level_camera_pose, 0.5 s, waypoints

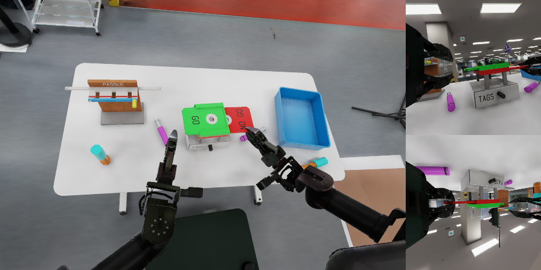R 300 734 360, -65 -1 76, 1 -100 -1, 8. L 7 699 305, 11 2 99, -12 99 0, 35. Camera 850, 15 91 40, 99 -16 0
R575684340435499576501400499008 L502675326511502599488599500035

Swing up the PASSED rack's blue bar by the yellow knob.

R570684340435499576500400499000 L502675326511502599488599500036
